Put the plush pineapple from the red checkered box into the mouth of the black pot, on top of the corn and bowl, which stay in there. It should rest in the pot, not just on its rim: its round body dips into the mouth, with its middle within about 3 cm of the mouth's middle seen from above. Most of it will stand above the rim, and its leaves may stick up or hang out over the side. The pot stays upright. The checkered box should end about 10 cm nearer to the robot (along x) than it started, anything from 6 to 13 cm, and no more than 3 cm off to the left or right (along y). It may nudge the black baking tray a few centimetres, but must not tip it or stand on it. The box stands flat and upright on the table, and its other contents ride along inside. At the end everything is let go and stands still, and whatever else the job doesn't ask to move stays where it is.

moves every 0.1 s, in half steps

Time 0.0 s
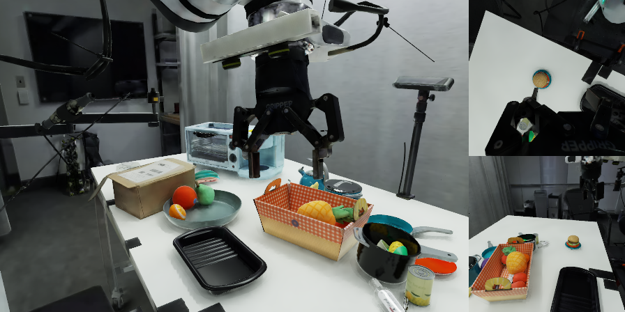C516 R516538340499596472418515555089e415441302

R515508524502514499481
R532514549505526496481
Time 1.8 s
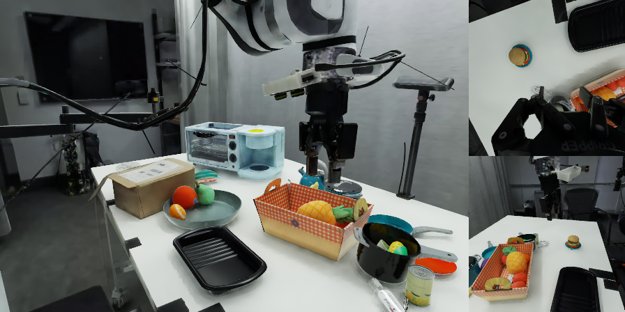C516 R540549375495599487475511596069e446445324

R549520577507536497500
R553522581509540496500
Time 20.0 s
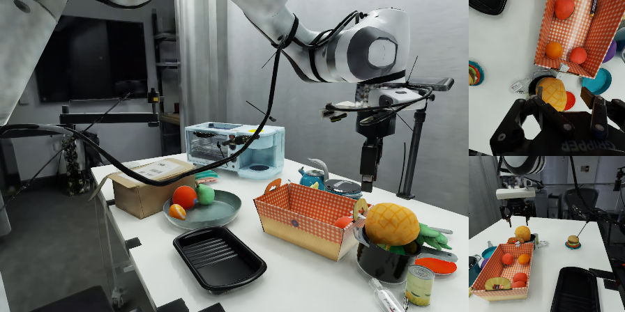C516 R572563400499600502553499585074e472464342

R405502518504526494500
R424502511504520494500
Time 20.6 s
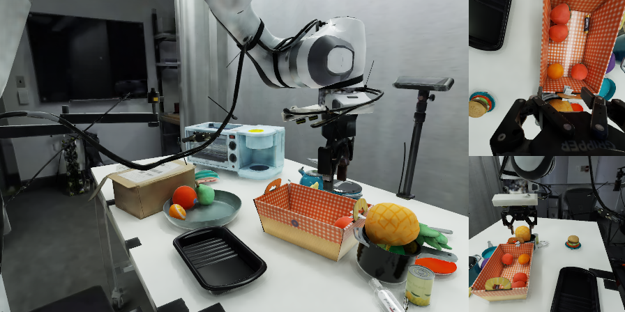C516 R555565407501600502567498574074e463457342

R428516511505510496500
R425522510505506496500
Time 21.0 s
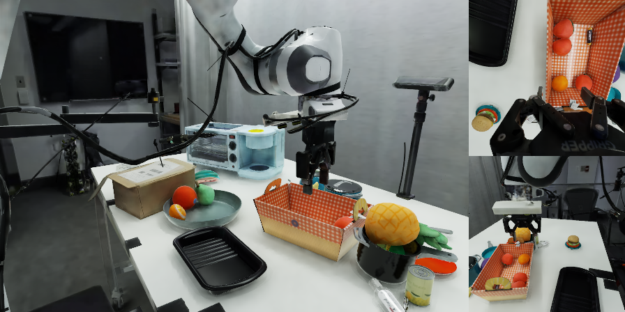C516 R546569411501600502569498572074e459455342

R441520510
R450518506505500496500
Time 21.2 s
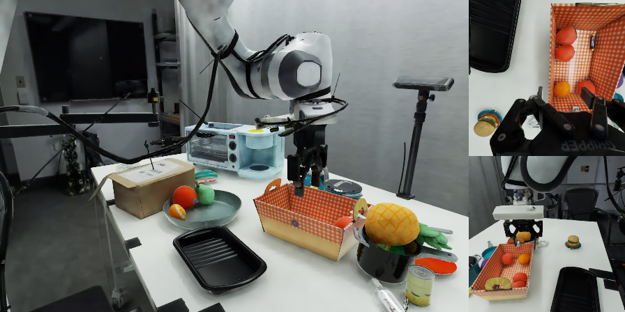C516 R542571413501600502569498572074e458455342

R453516504505500496500
R458514504505500496500
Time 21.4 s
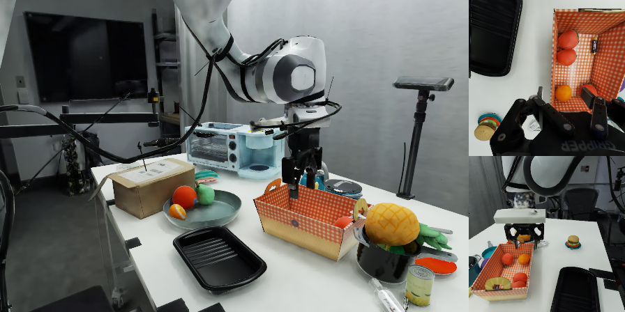C516 R539572414501600502569498572074e457455343

R463510502505500496500
R468506502505500496500
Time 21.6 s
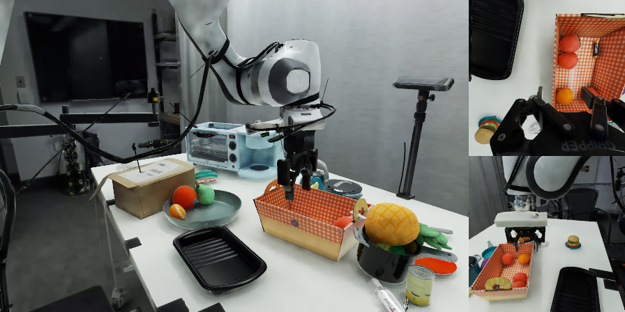C516 R537574415502600502569497572074e456455343

R471504500
R473504499
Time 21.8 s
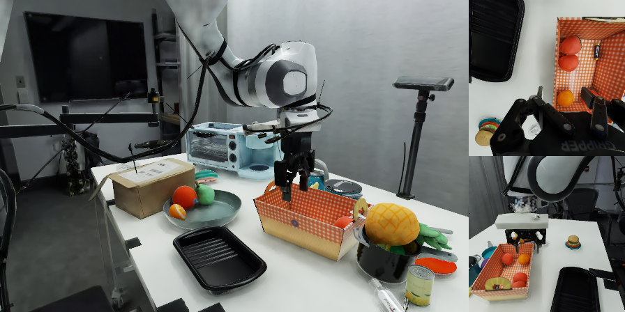C516 R536574415502600502569497572074e456454343

R475504498
R475504498
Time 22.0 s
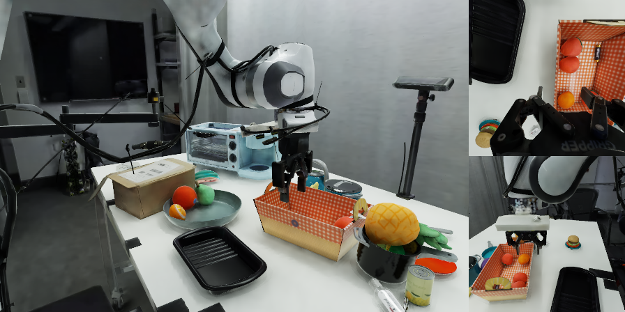C516 R535575416502600502569497572074e455454343

R479502497
R482498495
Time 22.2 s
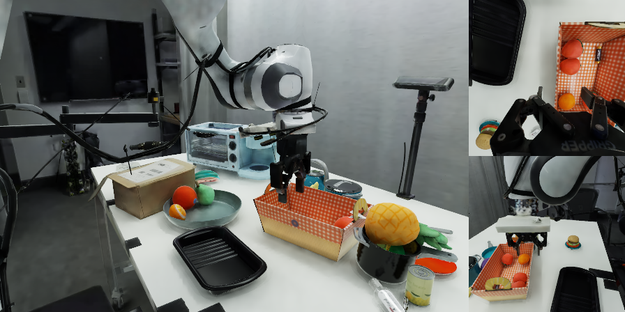C516 R534576416502600502569497572074e455454343

R489496494
R490494493
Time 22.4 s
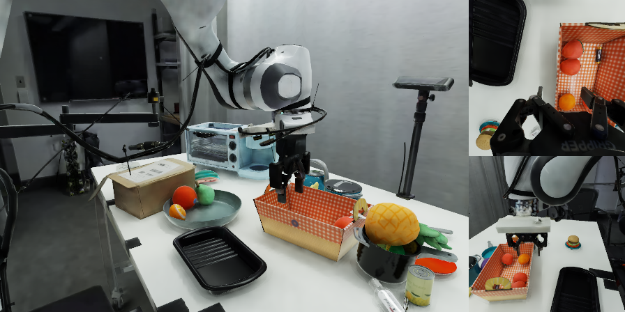C516 R533576416502600502569497572074e455454343

R490494493
R490496493
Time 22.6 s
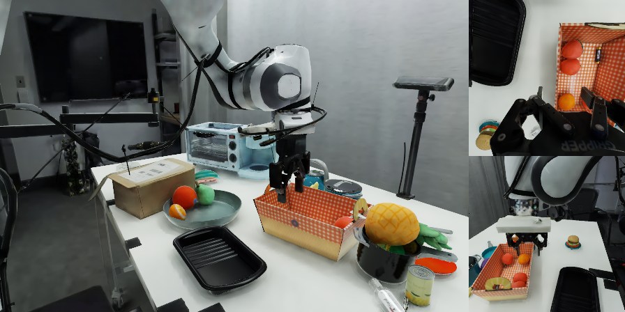C516 R533575416502600503569496572074e455454343

R490496493
R493496494
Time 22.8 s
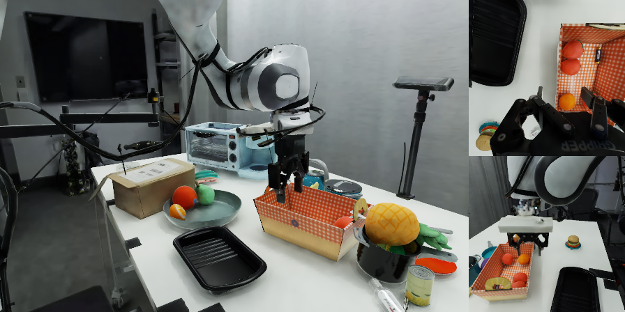C516 R533575415503600504569495572074e454453342

R496498495
hold
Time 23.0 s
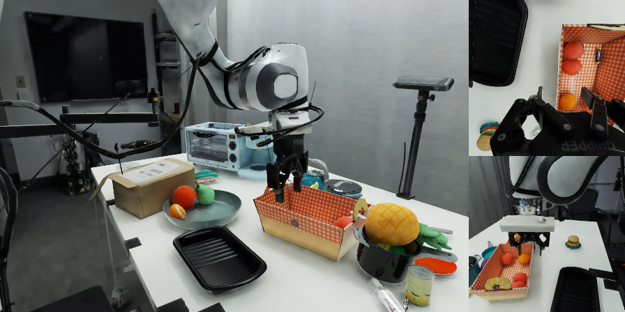C516 R532575415503600504569495572074e454453341

hold
hold
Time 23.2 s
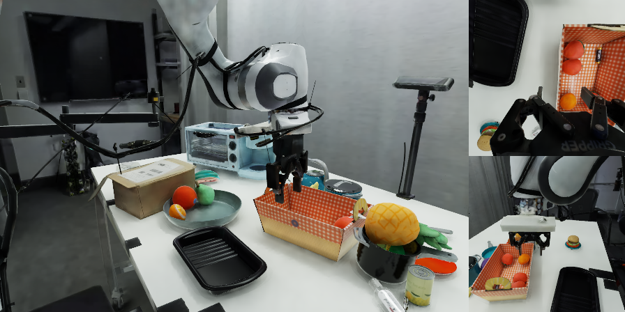C516 R532575415503600504569495572074e453453341

R503502503
R503502503
R503502503
R503502503
R503502503
R503502503
R503502503
R503502503
R503502503
R503502503
R503502503
R503502503
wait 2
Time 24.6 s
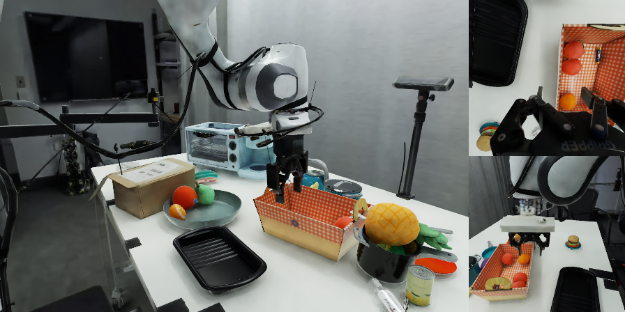C516 R532575415503600504569495572074e454453341

hold
hold
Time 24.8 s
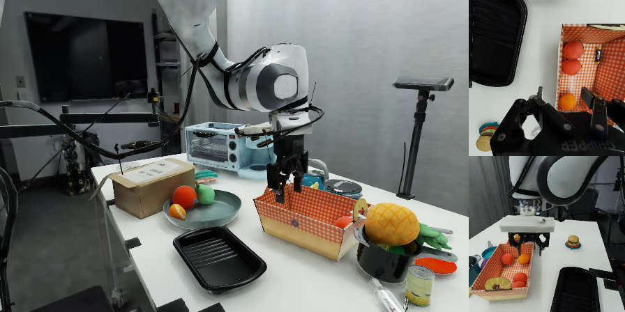C516 R532575415504600504569495572074e454453341

hold
R500520500508500494475
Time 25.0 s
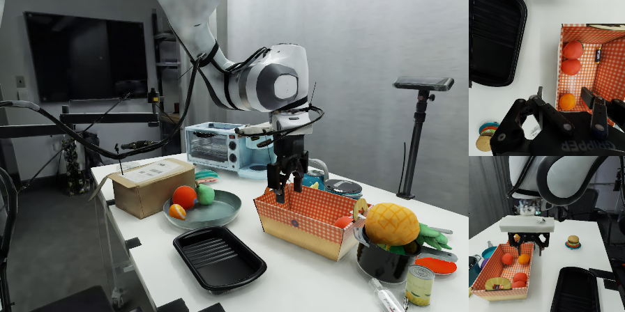C516 R533575416504600504569494572073e454453342

R502540499514500487475
R498540496512500488478
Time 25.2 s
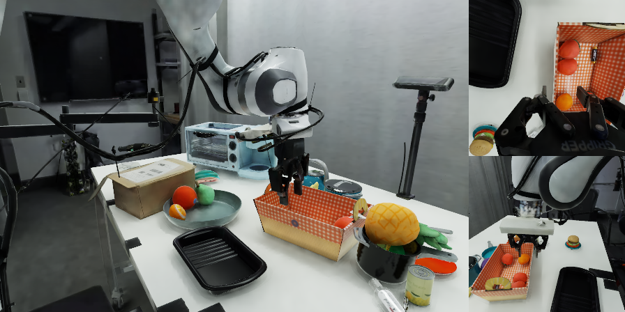C516 R534577417508599508569489572056e454453342

R492548493511500490489
R493542494512500492500
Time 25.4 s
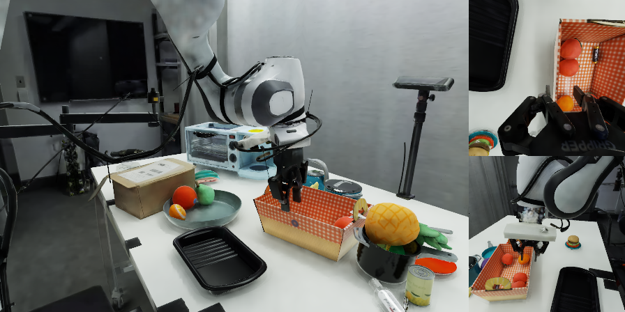C516 R534581417510599510568486572049e455454343

R494538496512498492500
R493528494509498496500
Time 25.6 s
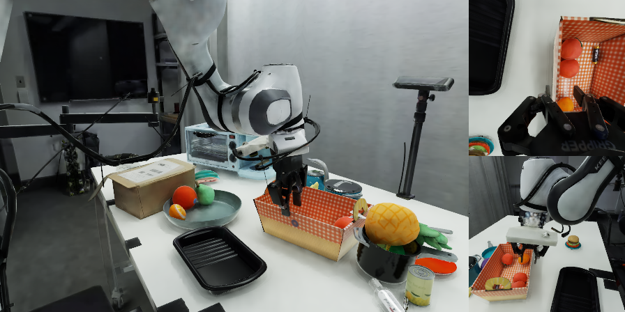C516 R535584417512599512568483571049e456455343

R493524494507498497500
R493520494505498497500
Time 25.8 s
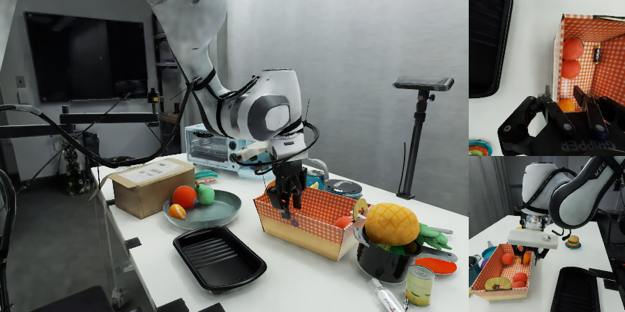C516 R535586417513598513568481571049e456455344

R494520496505498497500
R494520496505498497500
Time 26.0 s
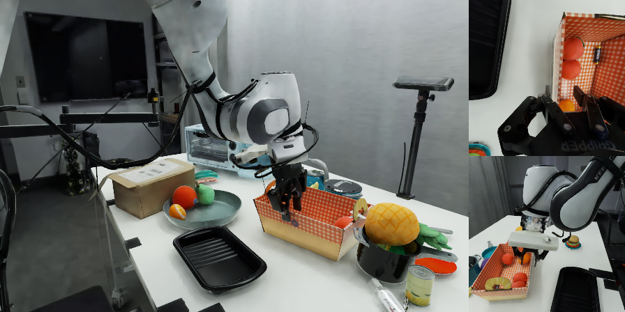C516 R535587417514598514568480571049e457456344

R494520496505498497500
R494520496
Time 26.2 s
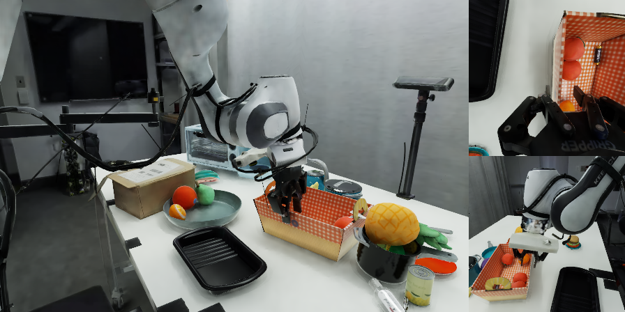C516 R535589417515598514568479570049e457456345

R493518494
R493512494
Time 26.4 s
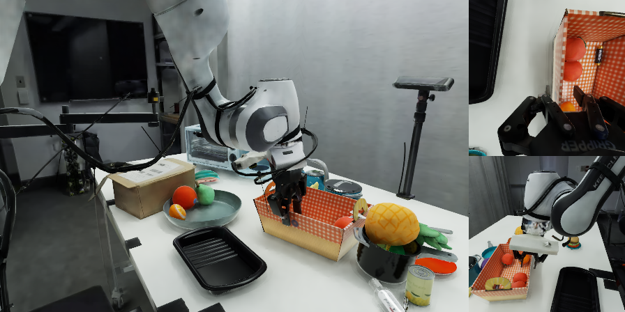C516 R535590418515598515568479570049e458457346

R493506494
R493502494
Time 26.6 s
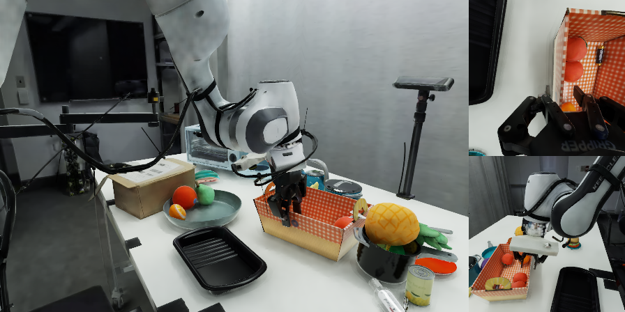C516 R535591418515598515568479570049e458457346

R493498494
R493498494
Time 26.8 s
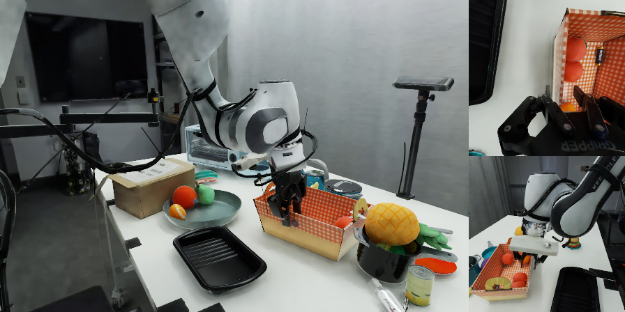C516 R535591418515598515568478570049e458457346

R492498493
R492498493
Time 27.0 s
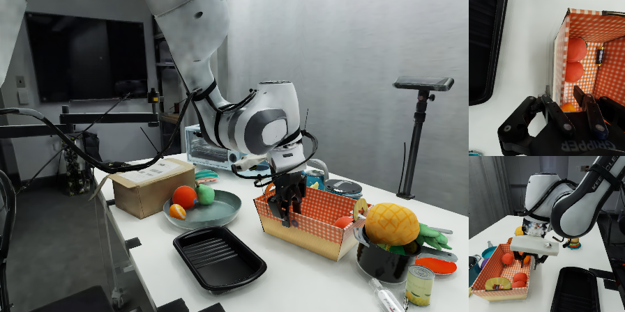C516 R535591417515598516567478571049e458457346

R495496494
R496494495
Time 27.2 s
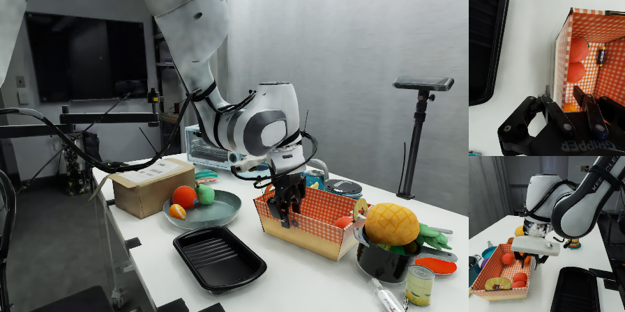C516 R535591417515598516567478571049e458457346

R497492497
R497494497
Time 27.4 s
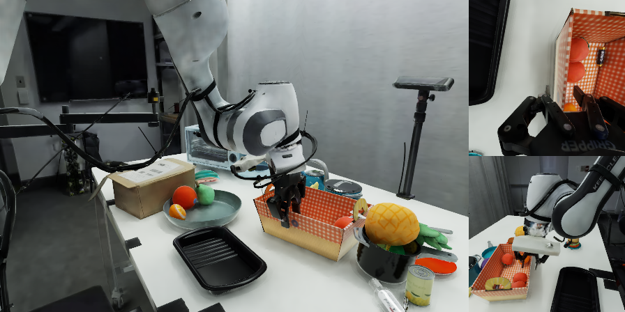C516 R534591417515598516567478571049e458457346

R499496498
hold
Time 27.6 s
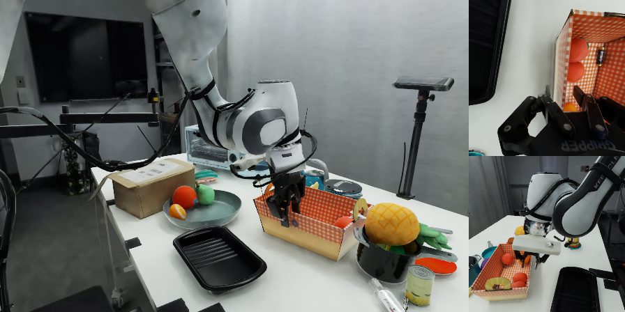C516 R534590417515598516567478571049e457456345

hold
R500502500500500500460
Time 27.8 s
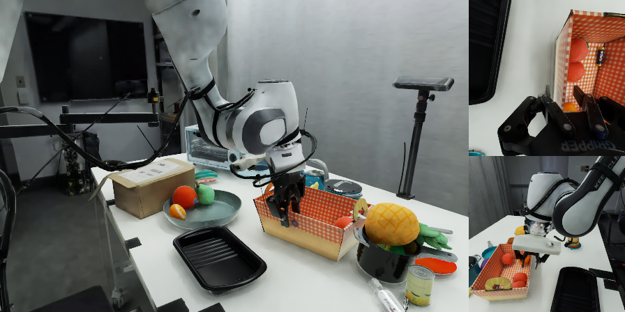C516 R534590417515598516567478571048e457456345

R500502500500500500460
R500502500500500500460
